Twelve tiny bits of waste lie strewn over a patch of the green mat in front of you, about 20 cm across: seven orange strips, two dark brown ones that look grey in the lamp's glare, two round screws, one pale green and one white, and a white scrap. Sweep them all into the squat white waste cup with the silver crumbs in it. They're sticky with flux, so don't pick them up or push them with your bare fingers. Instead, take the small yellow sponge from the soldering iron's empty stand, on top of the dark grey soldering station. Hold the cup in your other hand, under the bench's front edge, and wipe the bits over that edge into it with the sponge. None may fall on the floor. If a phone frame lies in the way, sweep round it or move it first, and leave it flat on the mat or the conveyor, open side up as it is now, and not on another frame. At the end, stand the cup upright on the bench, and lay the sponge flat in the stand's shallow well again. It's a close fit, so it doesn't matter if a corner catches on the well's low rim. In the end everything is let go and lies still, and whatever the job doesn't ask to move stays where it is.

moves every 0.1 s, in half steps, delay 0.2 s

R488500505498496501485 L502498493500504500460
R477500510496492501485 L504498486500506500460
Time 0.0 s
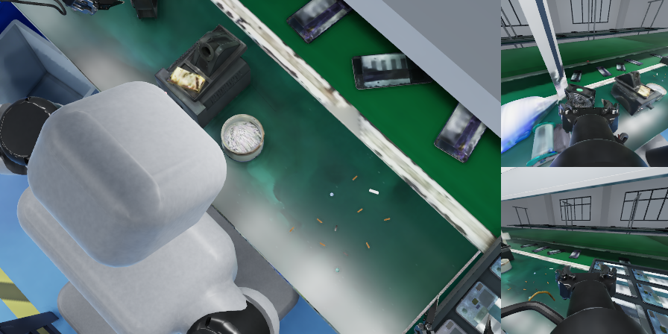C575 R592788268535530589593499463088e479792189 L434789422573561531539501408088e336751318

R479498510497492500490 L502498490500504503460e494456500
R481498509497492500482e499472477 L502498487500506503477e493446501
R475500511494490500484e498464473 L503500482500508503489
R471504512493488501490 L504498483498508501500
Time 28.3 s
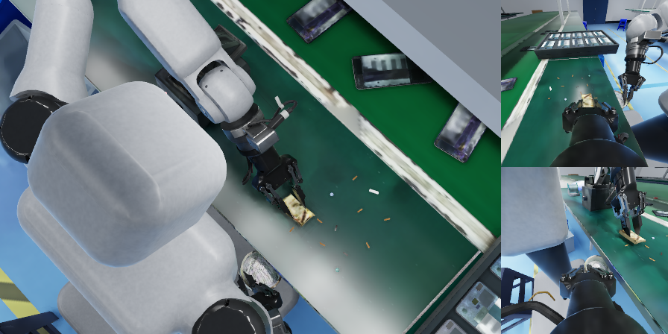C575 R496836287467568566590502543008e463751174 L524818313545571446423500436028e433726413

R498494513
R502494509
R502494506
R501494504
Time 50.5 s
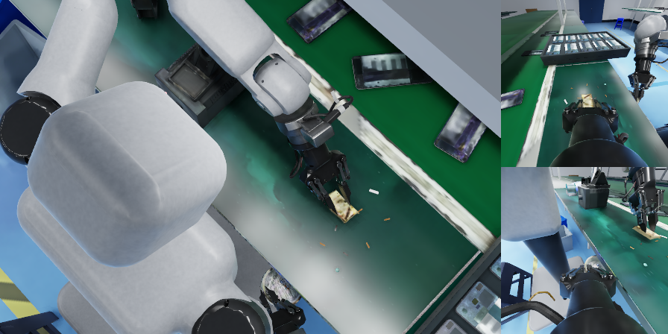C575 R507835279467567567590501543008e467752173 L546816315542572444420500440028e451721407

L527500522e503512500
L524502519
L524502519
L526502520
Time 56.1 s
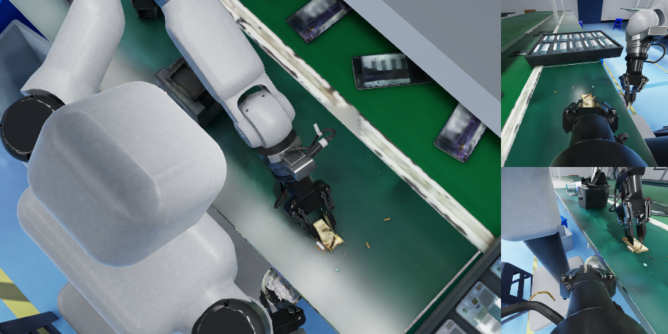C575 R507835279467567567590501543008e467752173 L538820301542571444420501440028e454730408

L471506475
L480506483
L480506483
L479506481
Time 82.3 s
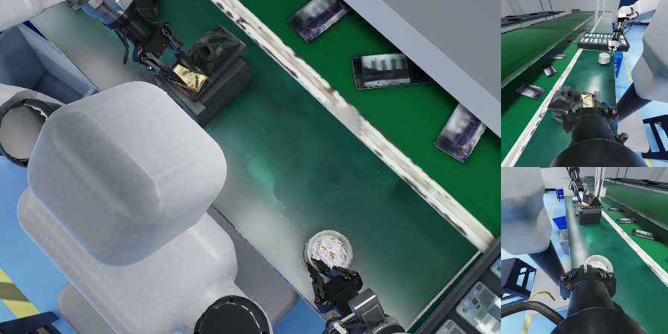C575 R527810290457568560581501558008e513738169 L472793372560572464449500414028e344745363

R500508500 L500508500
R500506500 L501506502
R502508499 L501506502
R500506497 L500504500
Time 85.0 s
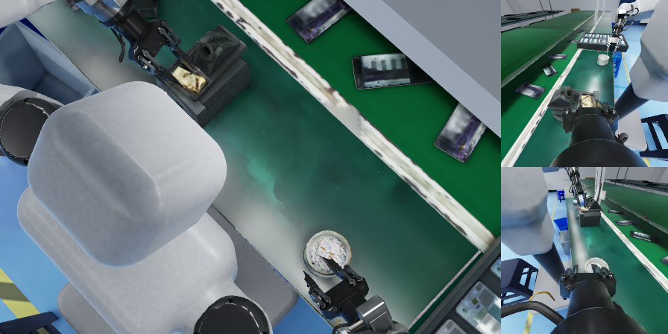C575 R529804287456567560581501559043e510739168 L470791373560572464449499414036e343744362

R517478483e490480498 L488484505
R517478483e493474498 L487484503
R512488487 L493488504
R519476476500502500509 L478478511500492500514
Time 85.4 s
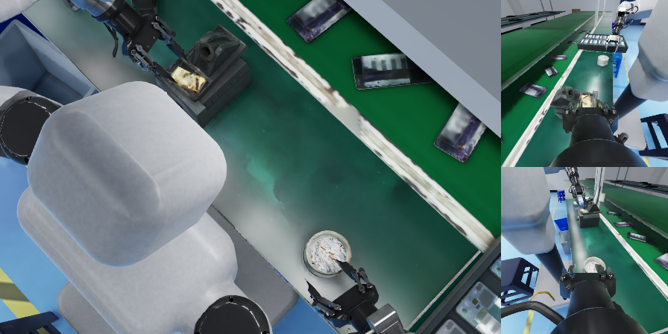C575 R533799283456567560581501559061e508737168 L468788374560572464449500414041e341743359

R528462462500500500509 L459464520500486500514e480492443
R527472474499502498506 L467468520502488499515e482482449
R515486490e498480501 L481484511502492499508
R505492496e500476500 L488490505500494500500
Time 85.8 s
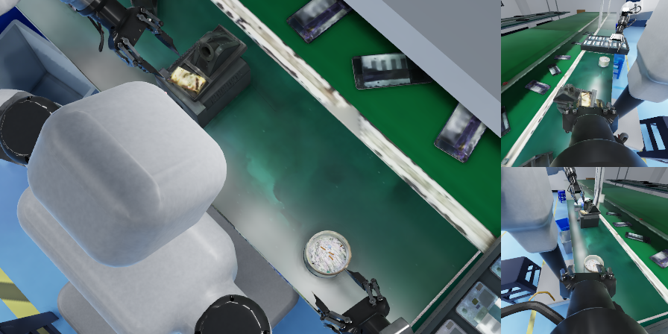C575 R536795278456568559581501559069e506736168 L463783376562572468454500411054e339742353

R503496495 L489492502
R503496497 L491492502500496500500e494472481
R503494497 L491492505e494464478
R502494496 L490494504500496500500
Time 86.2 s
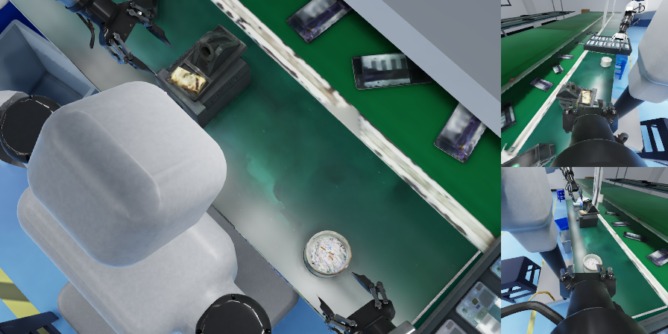C575 R537793277457568559581501558070e506733168 L460781377564571471458500409060e338740348

R502496496 L493494504
R503496497 L493494504500496500500
R503496497 L493494504e497482487
R503496497 L494492502500496500500e498478486
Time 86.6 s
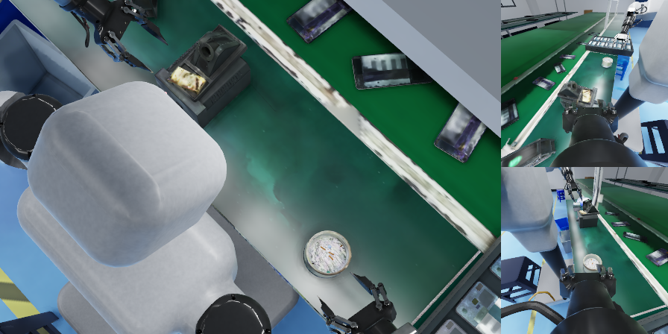C575 R538793277457568559581501558070e505733168 L458781378564571472460500408060e337737345

R502496499 L497496503
R502496499 L496496501
L496496501
L494494502500498500500
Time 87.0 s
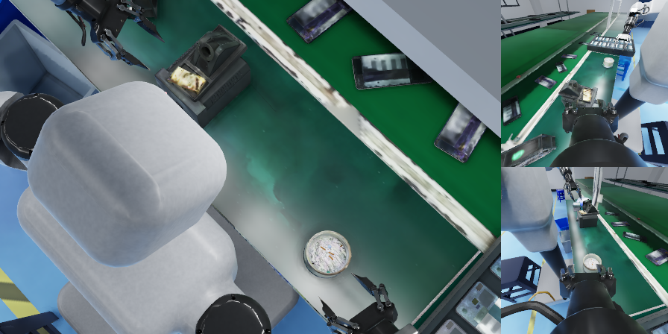C575 R538792276457568559581501558070e505733168 L456780379564572473462500407060e337734343

Re500490500 L493494504500496500500
Re500490500 L493492504
L494492502502496499500
L498494501
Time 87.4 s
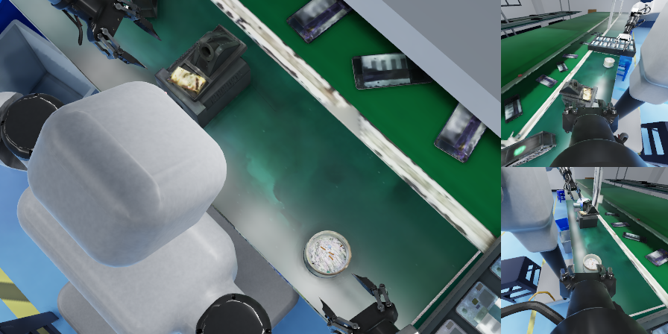C575 R538792276456568559581501558070e505733168 L455779379565572474463499407060e336734341

L503496500e500492497
L504498499e501492504
hold
hold
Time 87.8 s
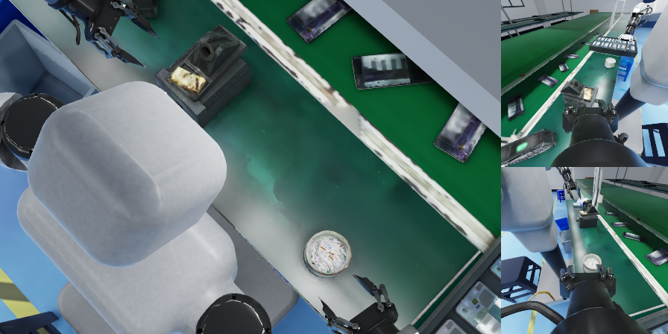C575 R538792276457568559581501558070e505732168 L455779380565572476465500406060e336734340

hold
hold
hold
hold
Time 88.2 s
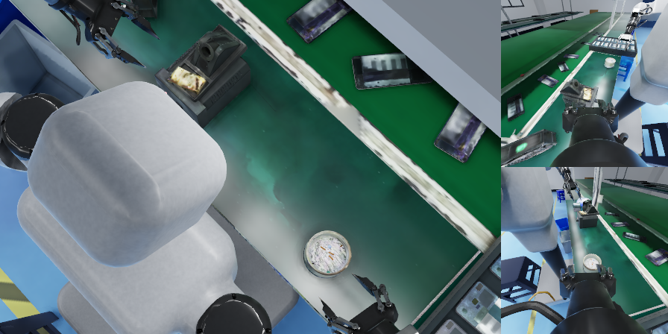C575 R538792276457568559581501558070e505732168 L455778380565572476465500406060e336733340

hold
hold
hold
hold
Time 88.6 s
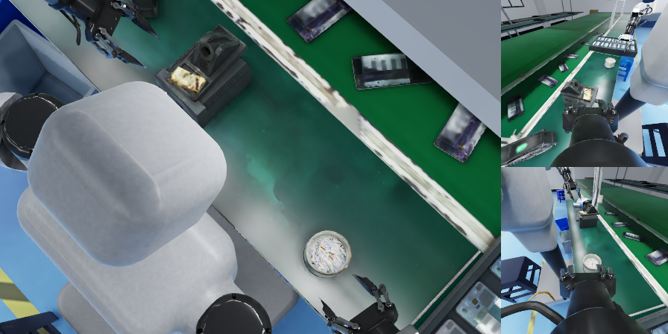C575 R538792276457568559581501558070e505732168 L455778380566571476465500406060e336733340

hold
hold
hold
hold
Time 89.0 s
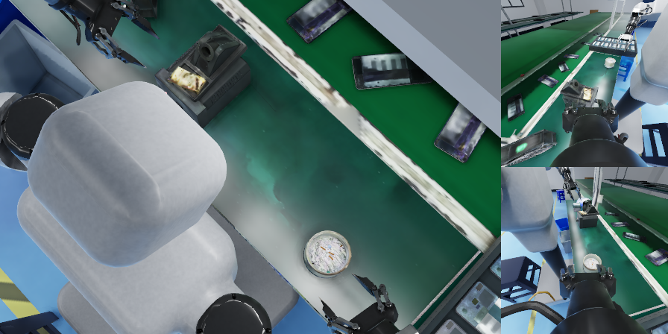C575 R538792276457568559581501558070e505732168 L455778380566572476465500406060e336733340

done
